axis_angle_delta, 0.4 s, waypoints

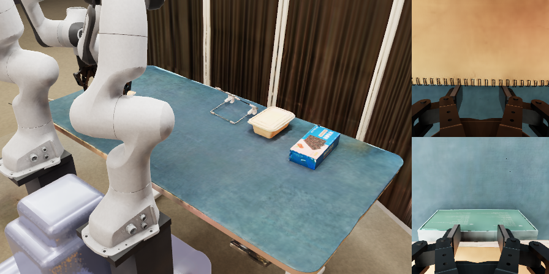R 328 219 115, 0 4 -100, -100 -2 0, 45. L 326 391 117, 0 -4 -100, -100 -3 0, 45. Camera -487 -933 807, 64 55 -53, 65 -76 0

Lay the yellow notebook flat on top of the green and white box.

right position: 0.1 -1.1 0.2; rotation: 0.96 0.07 -0.26 0.4; gripper: 4.5
left position: -0.1 1.1 0.0; rotation: -0.65 0.59 -0.47 0.4; gripper: 4.5
